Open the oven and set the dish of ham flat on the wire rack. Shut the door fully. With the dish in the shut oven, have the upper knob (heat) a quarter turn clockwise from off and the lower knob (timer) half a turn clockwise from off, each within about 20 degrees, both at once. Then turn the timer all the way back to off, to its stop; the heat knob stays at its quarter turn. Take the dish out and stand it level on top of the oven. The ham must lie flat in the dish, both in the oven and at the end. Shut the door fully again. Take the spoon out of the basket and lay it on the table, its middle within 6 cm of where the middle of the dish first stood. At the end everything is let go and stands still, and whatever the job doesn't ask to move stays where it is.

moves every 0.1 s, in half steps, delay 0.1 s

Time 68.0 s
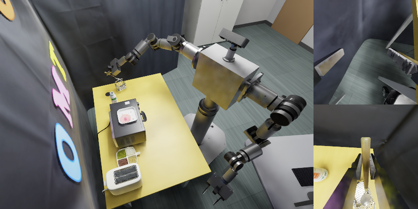C552 R377759547423563490474483595011e487691587 L582804293445567450435503576078e676752369 E500554

hold
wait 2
R534510499501502493490
R568520499501504483490
R601530500502504473490
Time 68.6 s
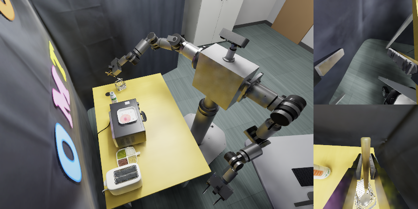C552 R382760547426566491474484595011e489689589 L583804293445567450435503576078e676752369 E500554

R625536499500506469490
R632538500501506467490
R634538501503506468490
R633538498501506467490
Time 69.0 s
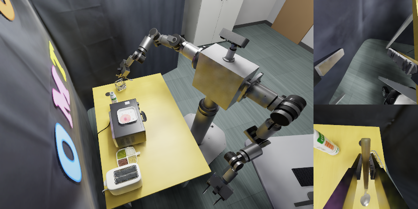C552 R409768546442581494475489596011e493683594 L583804293445567450435503576078e676752369 E500554

R632540497502506466490
R629546487502506466490
R629550479501506464490
R625554468500506472490
